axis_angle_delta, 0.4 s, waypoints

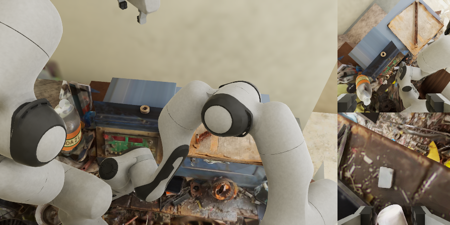R 204 194 29, 31 -16 -94, -41 86 -29, 41. L 313 168 717, 0 0 -100, -73 -68 0, 77. Camera -385 -14 1090, 69 9 -72, 13 -99 0

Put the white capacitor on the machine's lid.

right rotation: -0.21 -0.98 0.06 0.1; gripper: 2.8
left rotation: 0.15 0.06 -0.99 0.1; gripper: 7.8
